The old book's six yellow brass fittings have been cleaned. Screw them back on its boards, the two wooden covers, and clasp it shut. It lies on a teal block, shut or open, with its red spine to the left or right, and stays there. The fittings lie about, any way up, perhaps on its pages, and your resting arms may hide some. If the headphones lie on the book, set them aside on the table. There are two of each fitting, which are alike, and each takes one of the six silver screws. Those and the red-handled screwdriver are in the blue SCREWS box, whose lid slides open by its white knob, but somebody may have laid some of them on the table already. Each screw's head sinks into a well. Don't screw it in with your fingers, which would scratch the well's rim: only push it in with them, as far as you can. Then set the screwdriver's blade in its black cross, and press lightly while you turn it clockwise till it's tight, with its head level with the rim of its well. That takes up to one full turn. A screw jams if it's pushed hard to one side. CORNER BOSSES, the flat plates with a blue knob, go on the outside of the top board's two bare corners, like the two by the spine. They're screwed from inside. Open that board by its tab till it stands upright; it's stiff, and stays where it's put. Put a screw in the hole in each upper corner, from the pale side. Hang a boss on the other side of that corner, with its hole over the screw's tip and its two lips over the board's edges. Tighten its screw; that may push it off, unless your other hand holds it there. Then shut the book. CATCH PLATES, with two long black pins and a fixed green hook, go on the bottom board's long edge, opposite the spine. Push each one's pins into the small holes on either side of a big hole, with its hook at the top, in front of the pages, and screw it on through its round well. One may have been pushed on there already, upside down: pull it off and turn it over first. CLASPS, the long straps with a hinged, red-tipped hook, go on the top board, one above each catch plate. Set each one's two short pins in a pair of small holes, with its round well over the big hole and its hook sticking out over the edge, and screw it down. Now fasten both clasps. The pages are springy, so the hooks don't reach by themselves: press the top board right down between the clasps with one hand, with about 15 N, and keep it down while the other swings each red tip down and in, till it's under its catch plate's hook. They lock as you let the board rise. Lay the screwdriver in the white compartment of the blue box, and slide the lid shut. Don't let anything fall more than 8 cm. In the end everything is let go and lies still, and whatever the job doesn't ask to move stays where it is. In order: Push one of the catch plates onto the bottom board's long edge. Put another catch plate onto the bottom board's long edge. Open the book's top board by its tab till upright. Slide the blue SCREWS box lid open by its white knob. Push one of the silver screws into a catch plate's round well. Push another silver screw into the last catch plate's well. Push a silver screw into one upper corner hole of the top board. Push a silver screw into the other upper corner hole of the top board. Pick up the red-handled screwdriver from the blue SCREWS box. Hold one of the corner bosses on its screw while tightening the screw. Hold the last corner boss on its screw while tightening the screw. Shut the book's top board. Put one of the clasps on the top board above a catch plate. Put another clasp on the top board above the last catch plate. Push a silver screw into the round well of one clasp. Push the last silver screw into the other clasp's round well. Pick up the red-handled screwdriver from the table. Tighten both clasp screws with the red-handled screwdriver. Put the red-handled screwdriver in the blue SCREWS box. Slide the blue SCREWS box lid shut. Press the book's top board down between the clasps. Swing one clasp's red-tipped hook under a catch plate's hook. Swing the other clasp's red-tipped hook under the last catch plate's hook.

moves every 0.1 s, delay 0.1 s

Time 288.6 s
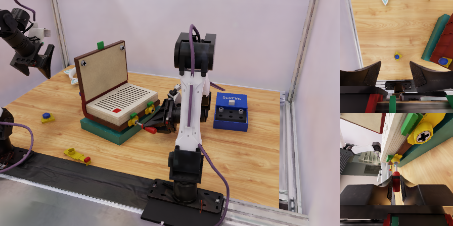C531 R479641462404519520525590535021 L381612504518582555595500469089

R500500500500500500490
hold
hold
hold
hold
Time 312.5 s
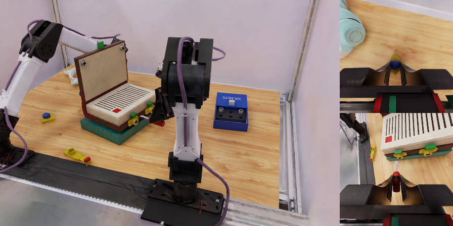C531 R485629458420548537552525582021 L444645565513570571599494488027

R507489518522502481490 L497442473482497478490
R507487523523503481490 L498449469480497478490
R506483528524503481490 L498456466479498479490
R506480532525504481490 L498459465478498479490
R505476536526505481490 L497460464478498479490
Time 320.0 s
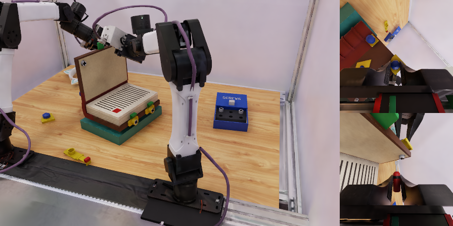C531 R465594511451535580529420553021 L447594530583555507540431560027

R499488504502501502490 L499498498
R499488504502501502490 L499498499
R499488504 L500497499
R499489504 L500497499
R500493503 L500497499
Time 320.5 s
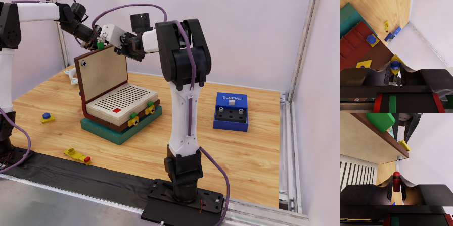C531 R465591512451533581530420551021 L447594530583555507540431560027

R500498501 L500497499
L500498499
hold
hold
hold
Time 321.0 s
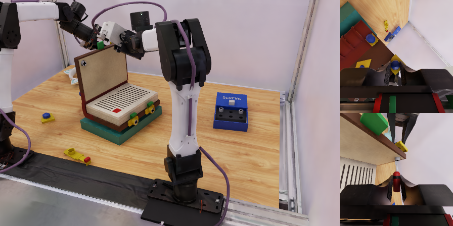C531 R465591512451532581531420551021 L447594530584555507540430560027

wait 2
L502502499
L502501499
L503499498501500499490
L503499498
L503499499
L503499500
L502500501
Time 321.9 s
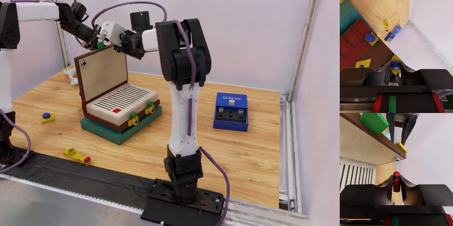C531 R465591512451532581531420551021 L448594529584554507540430559027

L501501502
L500500502
L500500502
L500500502
hold
hold
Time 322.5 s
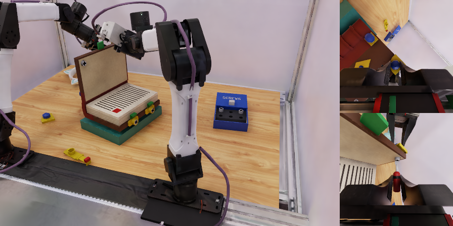C531 R465591512451532581531420551021 L449594529584554507540430559027

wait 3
L500500500
L500499500
L501499499
hold
L501499499
L502499498
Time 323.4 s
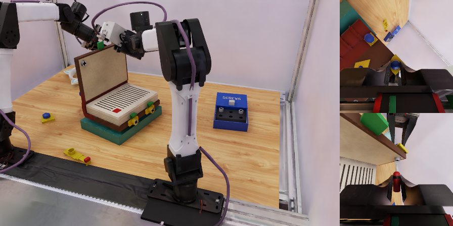C531 R465591512451532581531420551021 L449593529584554508539430559027

L503500498
L503500498
L504500498
L504500497
L504500497
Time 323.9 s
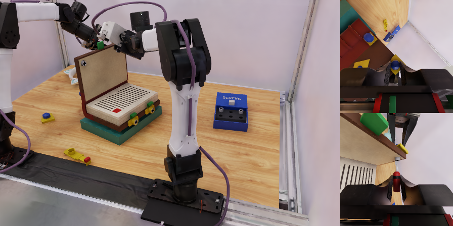C531 R465591512451532581531420551021 L449593529584554508539430559027

L504501497
L504500498
L503500498
L503500498
L502500498
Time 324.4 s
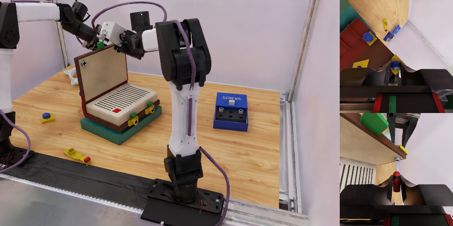C531 R465591512451532581531420551021 L450593528584554508539430559027

L502500498
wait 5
L501501499
L502501498
L502501498
hold
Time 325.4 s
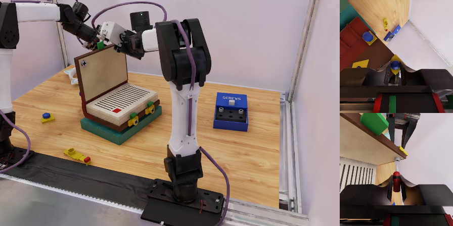C531 R465591512451532581531420551021 L450594527584554508540430559027

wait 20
R500500501
hold
hold
hold
R501500501
R503500502
R503500502
R503500502
R502500502
hold
hold
hold
R501498501
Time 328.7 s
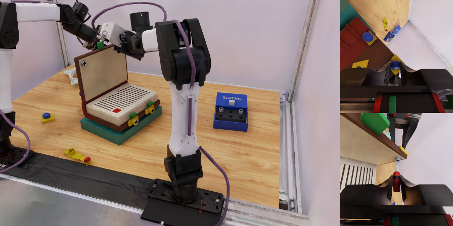C531 R465591512451533581531420551021 L451594527584554508540430559027

R501498501
R501498501
R501498501
R501498501
R500498501
R500498501
R500498501
R500498501
R500497500
R500498500
R500498500
R500498500
R500498500
R500498500
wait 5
R500498500
R501497500
R501498500
hold
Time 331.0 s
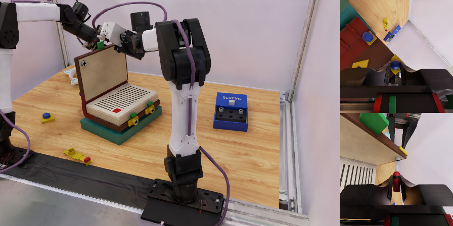C531 R465591512451533581531420551021 L451594527584554508540430559027

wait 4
R499500499
R497499498
R497500498
R497500499
R497499499
R497499499
R497499499
R497500498
R498500499
hold
hold
R500500500
R499500500
R498500500
R497500500
R496501501
R495501502
R495502502
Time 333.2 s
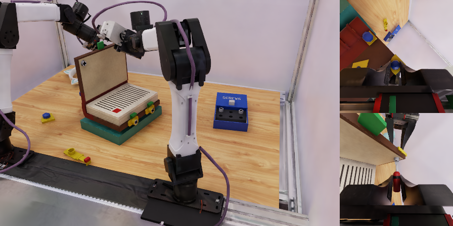C531 R465590513451532581531420551021 L451594527584554508540430559027

R494503503
R493504504
R492504504
R492504505
R492504504
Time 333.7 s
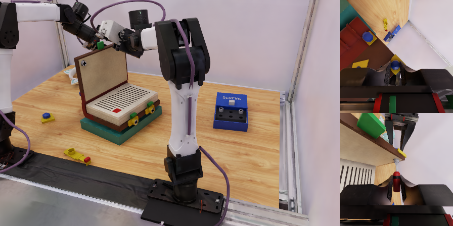C531 R464590513452533581531420551021 L451594527584554508540430559027

R494504504
R494503503
R495503503
R495503503
R495503502
R495503502
R495503502
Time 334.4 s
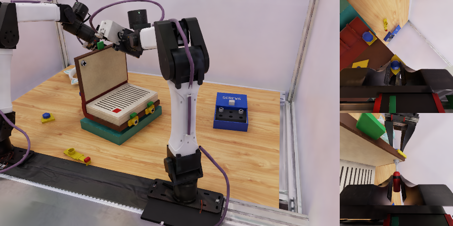C531 R464590513452533581531420551021 L451594527584554508540430559027

R495503503
R496503502
hold
hold
R501502501493501506490
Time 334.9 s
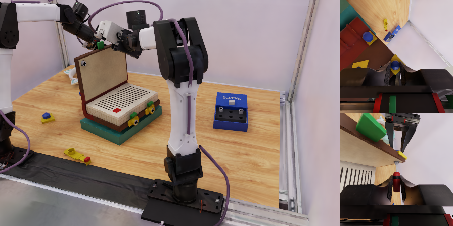C531 R463590514452533581531420551021 L451594527584554508540430559027

R502502502486503510490
R502502503480502514490
R500502502477500516490
R499503501476498517490
R500502500476498517490
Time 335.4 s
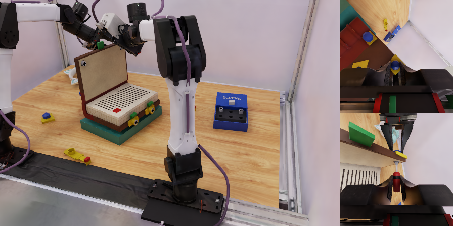C531 R463590514450542576541434563021 L451594527584554508540430559027

R501502499476498517490
R501502498476499518490
R501502497476499518490
R501501497476499518490
R502501497476499517490
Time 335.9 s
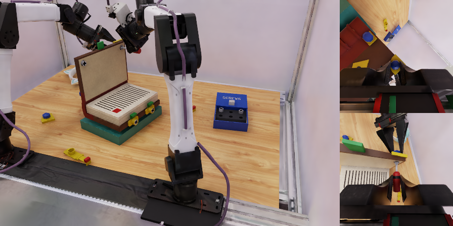C531 R463590515441551563551463578021 L451594527584554508540430559027

R502501497476499517490
R502501496476499517490
R502501496476499517490
R502501496475499517490
R502501496475499517490
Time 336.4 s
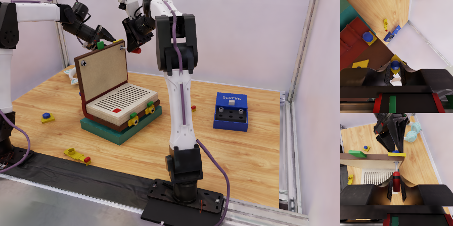C531 R463590515431555547555497583021 L451594527584554508540430559027

R502500496475499517490
R502500496476499517490
R501501496476499517490
R499502495476499516490
R499502495483499512490
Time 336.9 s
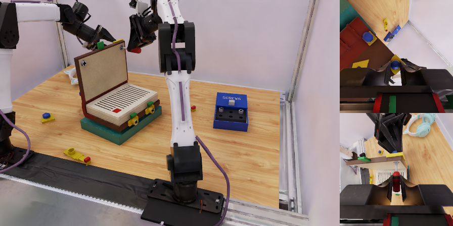C531 R463590516420552531552535578021 L451594527584554508540430559027

R499502495489498507490
R500501496495499504490
R502501496496499502490
R500500500500500500490
hold
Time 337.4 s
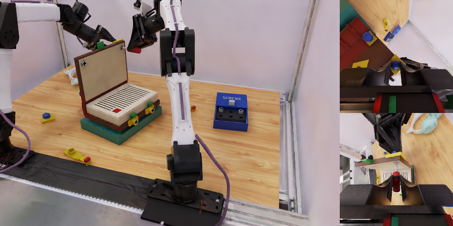C531 R463590516418550527551543575021 L451594527584554508540430559027

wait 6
R497501499504499497490
R495501499509499494490
R504501495509499495490
R512500492508500495490
R517500489505500496490
R513501488509500492490
R507502485513499488490
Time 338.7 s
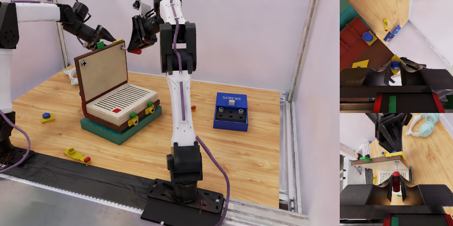C531 R463591516418548531550534580021 L451594527584554508540430559027

R507502485517500484490
R508501488519501482490
R505499492522501482490
R506492496525501483490
R508487497527501484490
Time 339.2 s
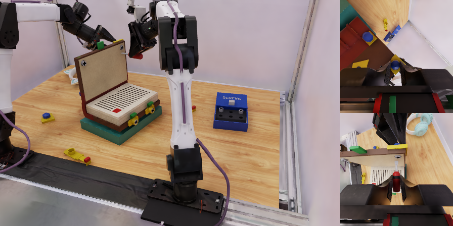C531 R464595512426555539554513583021 L451594527584554508540430559027

R508484499528501484490
R508484499528501484490
R507486500528501483490
R508487499528502483490
R509487500528502483490
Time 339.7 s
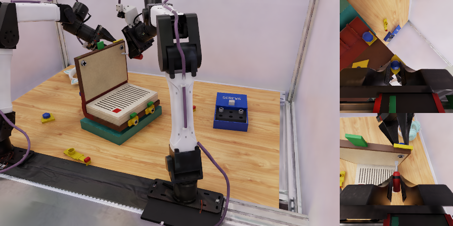C531 R464594511435554554552480583021 L451594527584554508540430559027

R509486500528502483490
R510484501528502484490
R510484501528503484490
R510485501528503484490
R510484501529503484490
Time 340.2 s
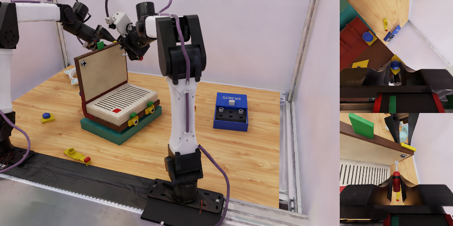C531 R464595510444548567545450574021 L451594527584554508540430559027

R510483501529503484490
R510482501529503484490
R510480501529503484490
R510480501529503484490
R511480500529504484490
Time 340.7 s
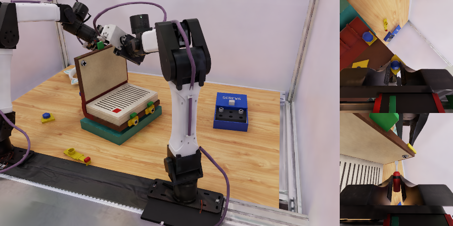C531 R464596510451536580532422554021 L451594527584554508540430559027

R511480502529504485490
R510479504528503485490
R510477504522503490490
R509477502516503494490
R508482500510503496490
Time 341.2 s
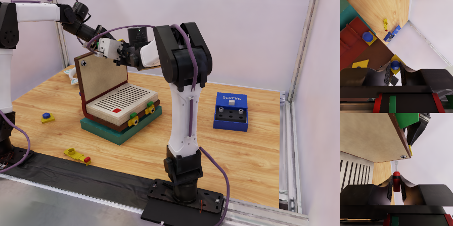C531 R465594511455521587520408533021 L451594527584554508540430559027

R507489498506503497490
R507494497503503498490
R507497496502503498490
R506497496
R504495497
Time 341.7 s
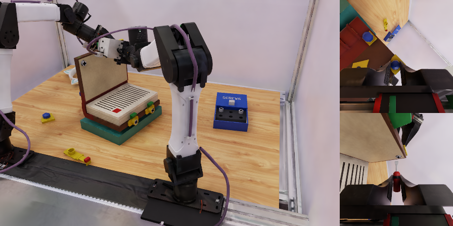C531 R466593511457519588518406529021 L451594527584554508540430559027

R502494498
R501497499
hold
R500502500
R500502500
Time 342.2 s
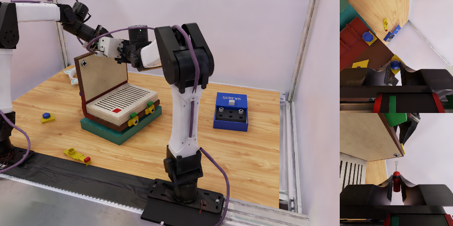C531 R467591510458518589518406527021 L451594527584554508540430559027

R500502500
R499502500
R500502500
R499502500
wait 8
R496497503500499501490
R493493506
R492496506
R492498507
R493502507500500500490
R494502506
R496498506
R497495506
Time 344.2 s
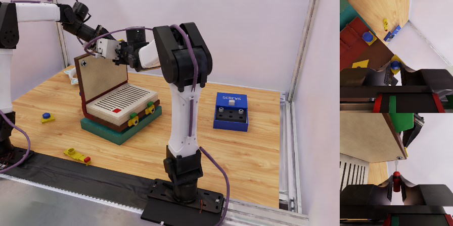C531 R465593511457519588517406529021 L451594527584554508540430559027

R498493507
R498494507
R498493507
R498492508
R498491508
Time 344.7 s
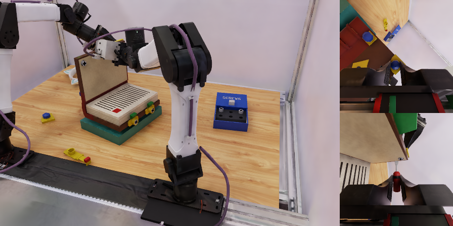C531 R464593511457520588517406530021 L451594527584554508540430559027

R497491508
R498492506
R498494504
R499495502
R499495503
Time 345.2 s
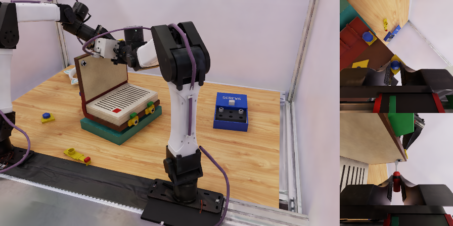C531 R463592512458519588517406529021 L451594527584554508540430559027

R500495502
R500495502
R500495502
R500496502
R500497501
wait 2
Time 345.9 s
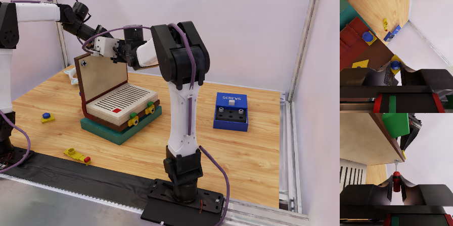C531 R463591513458518589518405527021 L451594527584554508540430559027

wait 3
R500501500
R499501500
R499500501
R498502501498500500490
R498503501
R497502501
R496502501499499500490
R497502501
R497502500
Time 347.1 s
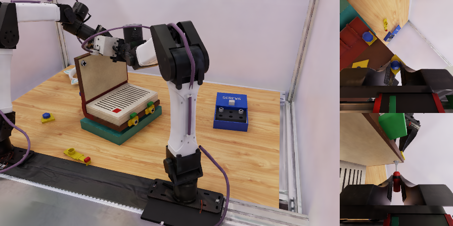C531 R463590514458517589519406527021 L451594527584554508540430559027

R498502500
R498501500
R498501500
R498501500
R498501499
R498501499
R498501499
hold
hold
R500502499
R500502500
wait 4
R501501500496500502490
R501502502492500504490
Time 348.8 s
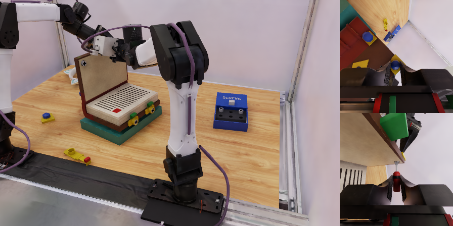C531 R462591514458518589519406528021 L451594527584554508540430559027

R501503504488500506490
R502505504487499508490
R499505503483498511490
R498505502480498514490
R498505502477498515490
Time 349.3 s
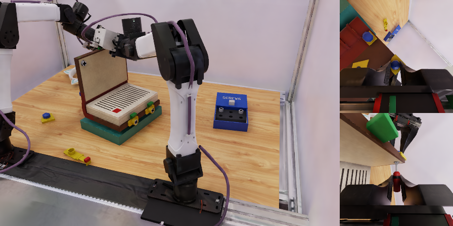C531 R462590514457527586526412540021 L451594527584554508540430559027

R499505501476498517490
R499505501476498517490
R499505500475498518490
R499505500475498518490
R499505500475498518490
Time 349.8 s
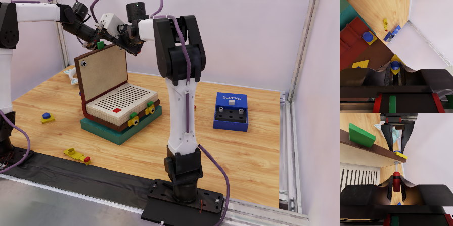C531 R462590514451542576540433563021 L451594527584554508540430559027

R499505499476498518490
R499505499476498517490
R499504499476499517490
R499504499475499517490
R499504498475499518490
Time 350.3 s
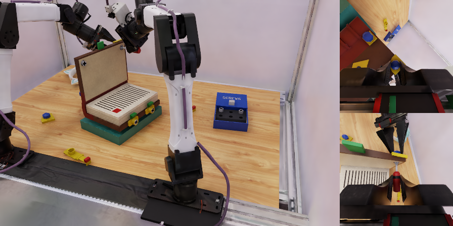C531 R462590515441553561551467579021 L451594527584554508540430559027

R499504498475498518490
R499504498475498518490
R499504498475498518490
R499504498475498518490
R498504498476498518490
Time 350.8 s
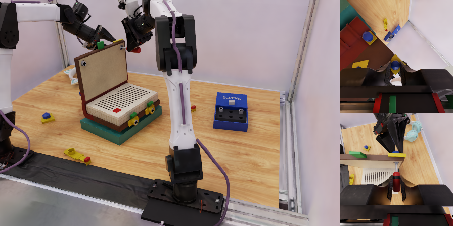C531 R463590515431556546555499583021 L451594527584554508540430559027

R498503498476498518490
R498503498476498518490
R497503499477498517490
R495504500478498516490
R495504500484498512490
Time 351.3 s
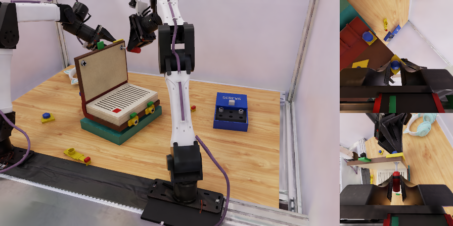C531 R463590516420553530552536577021 L451594527584554508540430559027

R496503500491498508490
R498503500496498505490
R499503501498498503490
R500500500500500500490
hold
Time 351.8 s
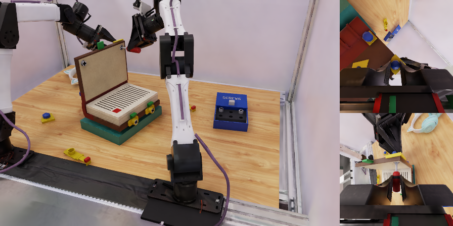C531 R463590516418551527551543574021 L451594527584554508540430559027

hold
hold
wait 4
R498501500505499497490
R495501499510499494490
R504501495509499494490
